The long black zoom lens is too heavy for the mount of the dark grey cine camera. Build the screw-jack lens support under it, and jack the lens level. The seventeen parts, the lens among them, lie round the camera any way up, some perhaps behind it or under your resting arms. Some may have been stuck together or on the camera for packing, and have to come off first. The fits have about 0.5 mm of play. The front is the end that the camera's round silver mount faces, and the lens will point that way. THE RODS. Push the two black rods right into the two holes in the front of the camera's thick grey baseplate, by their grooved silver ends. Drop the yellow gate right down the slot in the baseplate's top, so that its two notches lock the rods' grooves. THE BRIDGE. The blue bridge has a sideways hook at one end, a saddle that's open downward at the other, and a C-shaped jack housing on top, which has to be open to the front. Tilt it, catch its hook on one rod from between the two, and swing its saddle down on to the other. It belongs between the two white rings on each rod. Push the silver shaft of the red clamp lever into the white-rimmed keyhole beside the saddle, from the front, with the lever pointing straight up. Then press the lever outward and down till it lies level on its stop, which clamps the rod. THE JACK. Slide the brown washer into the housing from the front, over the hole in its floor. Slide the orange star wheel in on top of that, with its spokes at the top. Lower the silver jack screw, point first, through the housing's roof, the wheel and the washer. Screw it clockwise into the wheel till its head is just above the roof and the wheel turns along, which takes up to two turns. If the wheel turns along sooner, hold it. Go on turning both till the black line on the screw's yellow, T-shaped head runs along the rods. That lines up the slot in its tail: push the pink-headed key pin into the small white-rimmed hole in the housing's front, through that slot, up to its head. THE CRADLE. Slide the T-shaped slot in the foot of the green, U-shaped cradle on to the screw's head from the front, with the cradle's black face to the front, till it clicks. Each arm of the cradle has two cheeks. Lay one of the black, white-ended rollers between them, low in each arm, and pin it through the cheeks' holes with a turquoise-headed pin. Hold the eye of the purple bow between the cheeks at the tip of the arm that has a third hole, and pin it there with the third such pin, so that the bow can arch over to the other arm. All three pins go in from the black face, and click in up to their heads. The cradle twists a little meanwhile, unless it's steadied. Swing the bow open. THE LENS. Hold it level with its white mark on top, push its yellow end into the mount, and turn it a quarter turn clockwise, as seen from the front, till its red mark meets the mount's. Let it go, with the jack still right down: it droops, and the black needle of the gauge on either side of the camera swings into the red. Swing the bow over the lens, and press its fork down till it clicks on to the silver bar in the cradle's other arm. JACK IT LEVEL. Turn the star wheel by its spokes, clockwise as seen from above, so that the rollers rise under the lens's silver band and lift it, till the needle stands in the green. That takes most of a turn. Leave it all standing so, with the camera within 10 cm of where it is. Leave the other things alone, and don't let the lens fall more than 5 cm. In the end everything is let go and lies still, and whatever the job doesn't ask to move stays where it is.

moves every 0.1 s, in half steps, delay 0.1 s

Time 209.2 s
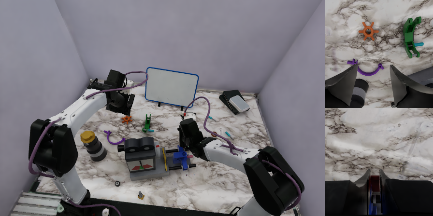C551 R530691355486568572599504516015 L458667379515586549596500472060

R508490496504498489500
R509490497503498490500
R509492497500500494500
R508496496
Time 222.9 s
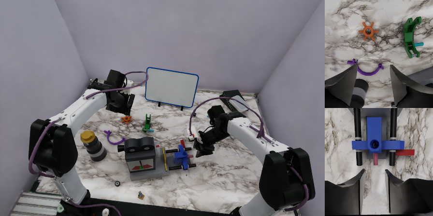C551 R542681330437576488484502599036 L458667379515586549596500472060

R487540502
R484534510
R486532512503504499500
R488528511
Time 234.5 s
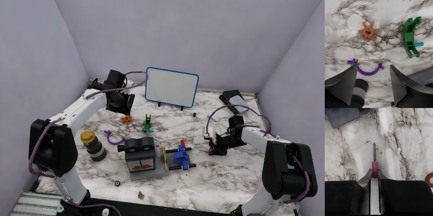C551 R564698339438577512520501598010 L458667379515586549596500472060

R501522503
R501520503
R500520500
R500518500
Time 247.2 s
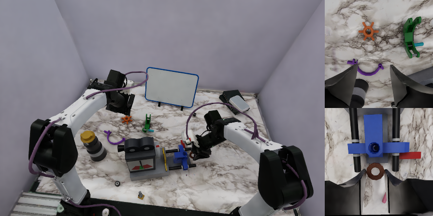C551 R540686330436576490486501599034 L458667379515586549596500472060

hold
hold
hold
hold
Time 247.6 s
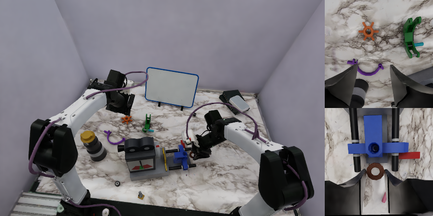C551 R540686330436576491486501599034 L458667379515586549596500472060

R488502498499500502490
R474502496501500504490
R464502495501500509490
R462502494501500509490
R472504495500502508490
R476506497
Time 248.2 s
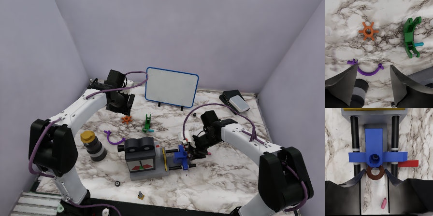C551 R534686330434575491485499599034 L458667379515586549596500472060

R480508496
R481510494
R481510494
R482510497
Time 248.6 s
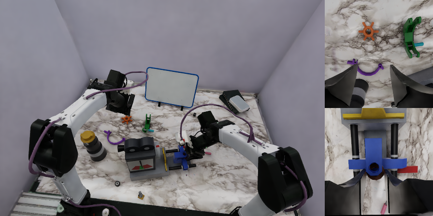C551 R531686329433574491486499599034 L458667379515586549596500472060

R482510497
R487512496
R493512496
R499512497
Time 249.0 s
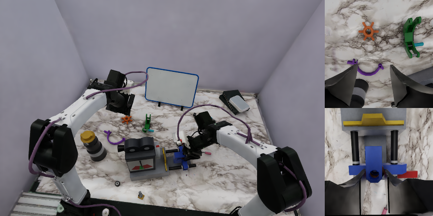C551 R529686329433573491486499599034 L458667379515586549596500472060

R500510500
R500510500
R500510500
R500508500
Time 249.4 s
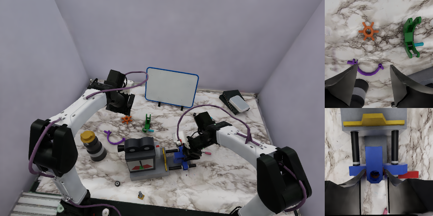C551 R529687329433573491486499599034 L458667379515586549596500472060

R500506500
R500504500
hold
hold
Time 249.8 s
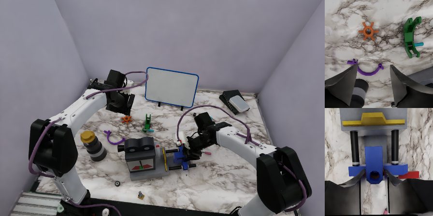C551 R529687329433573492487499599034 L458667379515586549596500472060

R500502500500500500514 L497524516489500503509
R500502500500500500511 L496550532477500505509
R500502500500500500509 L495558536475500507507
R515496500 L493572536468500509510
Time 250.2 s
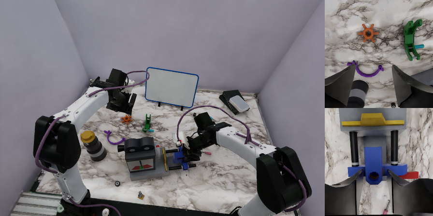C551 R528687329432573492486498599045 L459671384513589544596500472069

R525490500 L486566525468500509510
R532486499 L487552527470500507507
R528486498 L489538515478500504500
R529480501 L488534505478500504509
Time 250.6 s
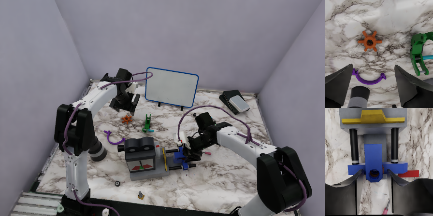C551 R531687329433574492487499599044 L458681390509594533596500473078

R527474500 L489528501480500504509
R529470503 L491524508482500503507
R525468506 L490528505482500503500
R521466507 L488528498482500505500
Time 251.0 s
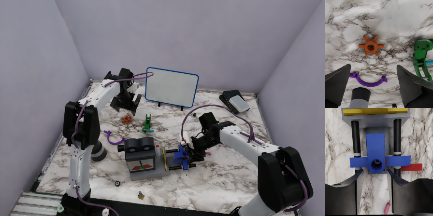C551 R534687329433574491487501599044 L458684392508596527596500473086

R517466505 L488524498482502503500
R517466505 L490520499484502503500
R517466505 L490520499485502502500
R517466507 L489520496485500502500
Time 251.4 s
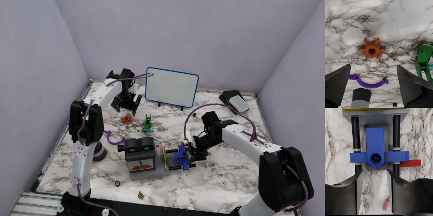C551 R536686329433574490487501599044 L458687393506597523596500473086

R513468506 L490516493487500502500
R509470505 L490510491489500501500
R507472504 L491506489491500501500
R507474504 L492504491494500500500
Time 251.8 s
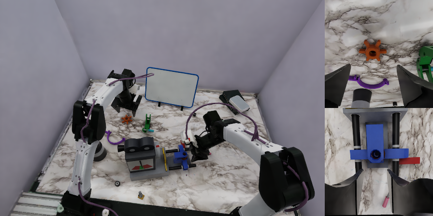C551 R537685329433574490486501599044 L457689393505598520596500473086

R506474506 L494504494
R505476506 L494504494
R501484503 L493504496
R501494498 L495504496
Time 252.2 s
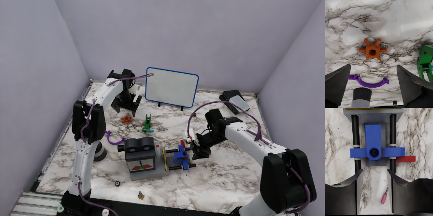C551 R538682331432573492486498599044 L457688393505598519596500473086

L497504497
R501504498
hold
hold
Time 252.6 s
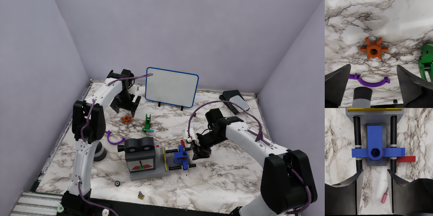C551 R538682330432573491486499599044 L456689393506598518596499473086

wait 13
L502522501
L501538503
L501544503
L501544504
L502540507
L502540507
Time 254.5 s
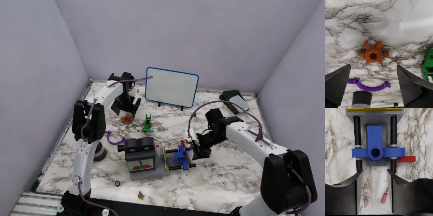C551 R538682330432573491486499599044 L456694393506598517596499473086

L501538504
L503534505
L501532503
L501530503
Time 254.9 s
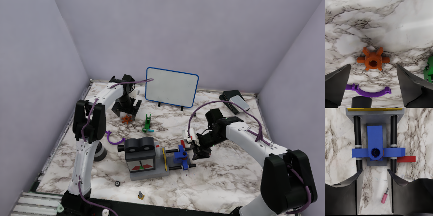C551 R538682330432573491486499599044 L456698393506598518596499473086

L501530503
L502528501
L500524500
L501518498
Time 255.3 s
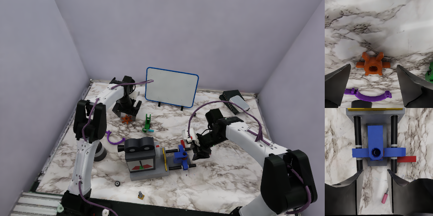C551 R538682330432573491486499599044 L456700394506598518596499473086

L501514498
L501512498
L499512496
L499512496
L499512496
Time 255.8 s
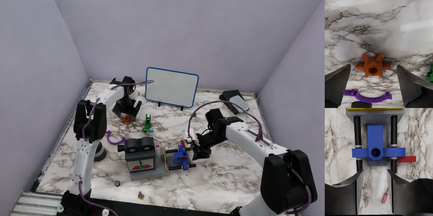C551 R538682330432573491486499599044 L456701394506598518596499473086

L501508498
L500504500
hold
hold
L500502500500500500468
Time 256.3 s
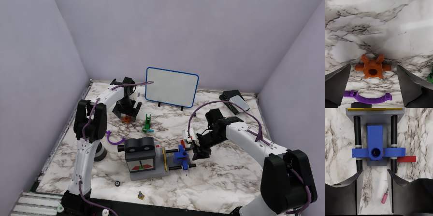C551 R538682330432573491486499599044 L456702393506598518596499473086

L500502500500500500468
L500502500500500500475
L501502498500500500490
L501502498500500500490
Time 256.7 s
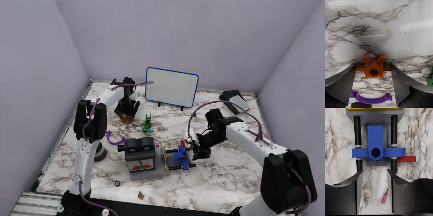C551 R538682330432573491486499599044 L456702394506598518596499473065

L501502498500500500490
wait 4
R514472502515498507494 L499474497
R528446505529498515494 L499446496
R538420506542498521490 L504418489500498494490
R540394506554496527493 L510390482502496486490
R526386504559492527489 L519368472506492475490
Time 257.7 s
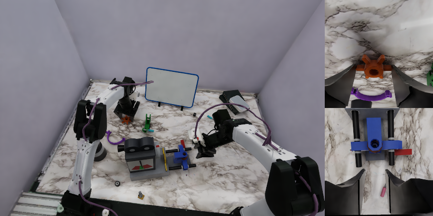C551 R544675332428570503489485598033 L456700392506599515596498473065

R516392497557490524493 L526348464509486465490
R502426492539490516490 L521362473511486470490
R490426493539490514494 L523366461509484463490
R480420496542490513500 L526378451507482458490
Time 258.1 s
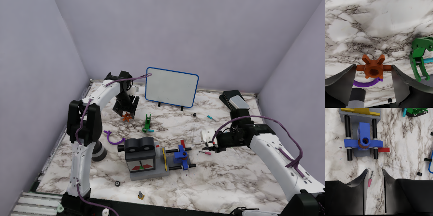C551 R547663332423562516490463592022 L460685388518597519596487476065

R465404497549492511500 L531380434503478451490
R451386503557492512500 L538362439509476446490
R427378504558494516500 L544348447514476442490
R412380506552496521500 L547346450517476440490
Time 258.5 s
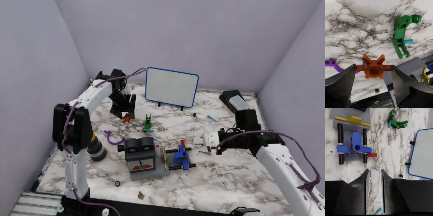C551 R541650331419553526488442580021 L463673377534592519594468487065

R404382512548500528500 L548352448513476439490
R402378519546502533500 L548358446511476438490
R404378524544504541500 L548358446511478438490
R408374526542504547500 L546358445511478438490
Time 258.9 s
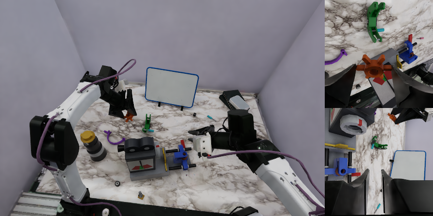C551 R524638330411537528491427568021 L468658368553581526584447496065

R413372525538502552500 L546352445513478439490
R418368522536500558500 L545352445513478437490
R419384525529500553500 L541358448512480441490
R423408526524500545500 L540366452511482445490
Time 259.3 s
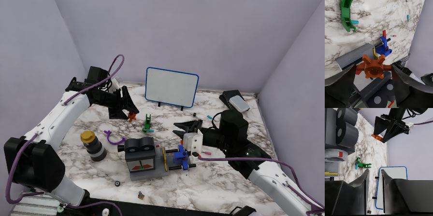C551 R510626331405514527505419559021 L474643359567566535569428504065

R434424523520502538500 L535382463511486451490
R447438523518504529500 L531400468511490459490
R457448522516508522500 L525414472509492465490
R464456522514508517500 L524422476509496471490
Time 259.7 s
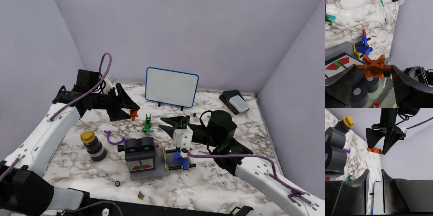C551 R500623333403503524512419557021 L476632354573553542555417508065

R470458522512510514500 L519428479510498474490
R477454520512510514500 L517434480511498478490
R481446519514510515500 L514440481512500481490
R482442517516508516500 L514442481514500483490
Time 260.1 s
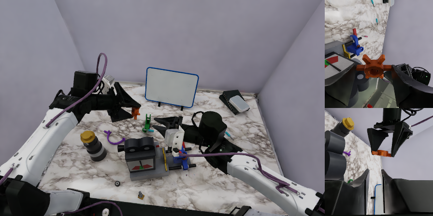C551 R495626334403503524512419558021 L478628353576548545548413511065

R484440518516508516500 L512442481513502485490
R482440517514508515500 L512444481513502485490
R484438516514508515500 L510446480513502485490
R489436513514508515500 L509452484512502487490
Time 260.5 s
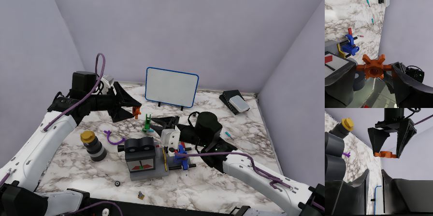C551 R492626335403502523512419557021 L479626352577545546545411511065

R496436513515510513500 L507456483512502489490
R498436512515510513500 L506456487513504492490
R498438512515508513500 L506460487513504493490
R500438513515508513500 L506460487513504493490
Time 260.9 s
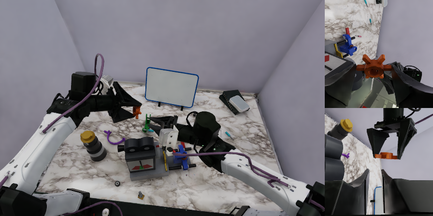C551 R491625335403501524514419557021 L479625351577543546543411512065

R501446511513508512500 L506460487513504493490
R502464507508506509500 L504462489513504493490
R501484503 L502468492510504495490
R502496501 L503480499508502496490
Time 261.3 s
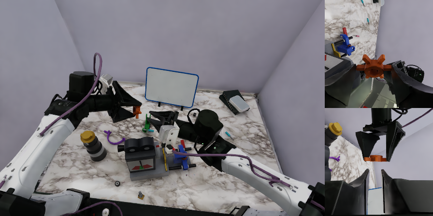C551 R491619337404494527520416551021 L480622350579540547541409507065

L501490503
L501494504
L499498504
hold
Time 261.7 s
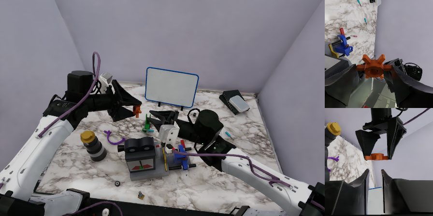C551 R491619337404494528520417551021 L480621350580538547540409505065

hold
R487498502
R472498508498502499500
R462496513
R459506518497504497500
R471516518495504496500
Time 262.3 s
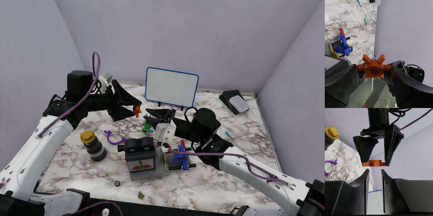C551 R487616337404492527521416551021 L480620350580538547540409505065

R478518516495506496500
R481516513495504496500
R479514512497504497500
R484514512497502495500
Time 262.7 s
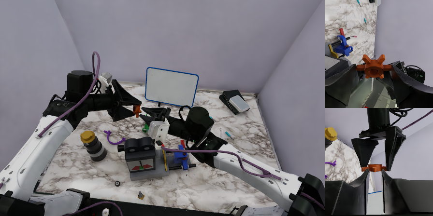C551 R484616338404493528522417551021 L480620350580538547540409505065

R484516512495502494500
R484516512
R480516510497502495500
R485524508495502494500
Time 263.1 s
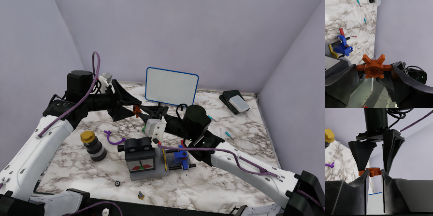C551 R482615339405492529522417550021 L480620350580538547540409505065

R489524507495502494500
R496522507495502494500
R496520507497500495500
R496520505497500495500
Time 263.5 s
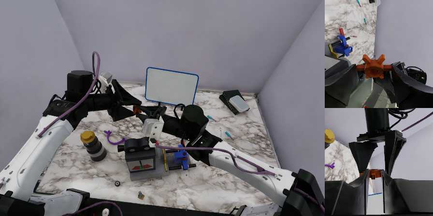C551 R481615340405493529522417551021 L480620350580538547540409505065

R496520505497500495500
R496518505
R497514503
R499508502
R500504500
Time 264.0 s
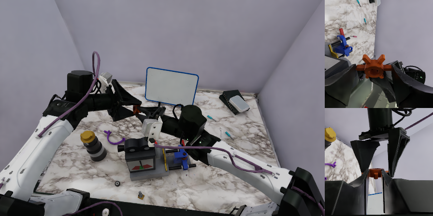C551 R480617340405494529521417552021 L480620350580538547540409505065

hold
hold
hold
R500500500500500500479
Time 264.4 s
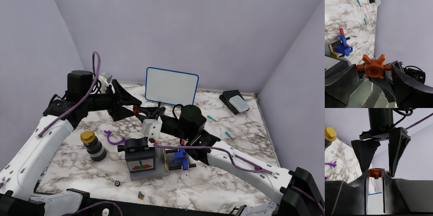C551 R480618340405495529521417552021 L480620350580538547540409505065

R500500500500500500479
R500504500498500499487
R500504500498500499494
R500504500498500499494
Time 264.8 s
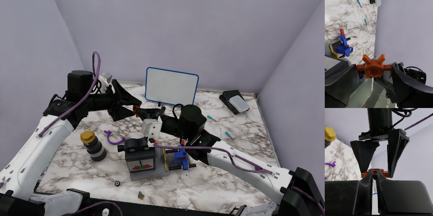C551 R480617340405494529521417551007 L480621350579538548541409505065

R501504498498500499494
R501504498
R501504498
R500504500
R500504500
R500504500
R500504500
R500504500
R500504500
R500504500 L501498498500500500517
R500504500 L501498498500500500517
R500504500 L501498498500500500515
R500496500
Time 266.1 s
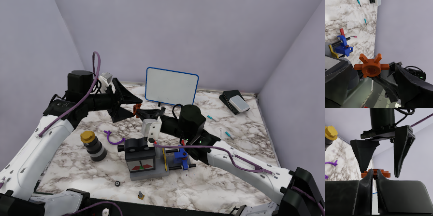C551 R480619340404497529519418553007 L480621350580538547540409505081

R500490500
R500490500
R500490500
R500490500 L480490490
R500490500 L466484481
R500492500 L467484477
R500494500 L464484474
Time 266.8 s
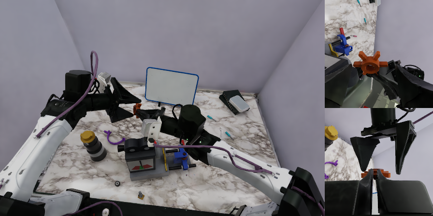C551 R480618340405496529520417553007 L477618349579537549540408506081

L469490473
L470496476
L471498478
L477500478497504503500
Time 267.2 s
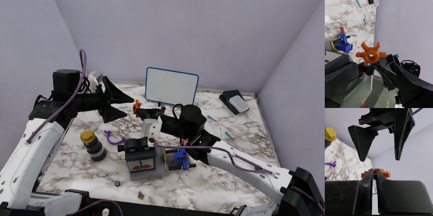C551 R480617340405494529521417552006 L473616346579537549540408505081

R500504500 L481500481
R500504500 L483500482
L482500484
R500504500 L480500483
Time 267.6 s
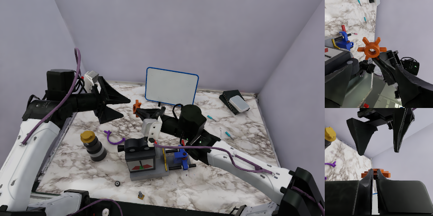C551 R480617340405494529521417552006 L470615344579538548540409506081

R500504500 L485500487
L491504489
L497506491
L496506492
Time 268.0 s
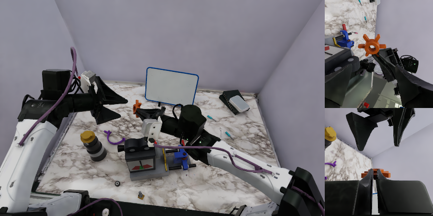C551 R480617340405495529521417552006 L469614343579538548540409505081

L495506494
L497506495
L497504495
L499504497
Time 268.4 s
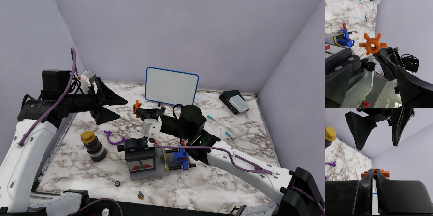C551 R480617340405495529521417552007 L469614343579538547541409505081

hold
hold
hold
hold
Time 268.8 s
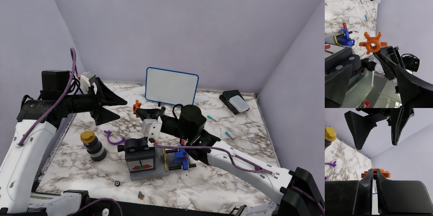C551 R480617340405495529521417552007 L469614343579538547541409505081

R518520516489506496494 L499504497506508508493
R533540534477512493494 L497508495514514517493
R541548542473514492494 L497508495515516519495
R553558550466518489494 L497510497518520522492
R560564550462520488494 L497516495519524527493
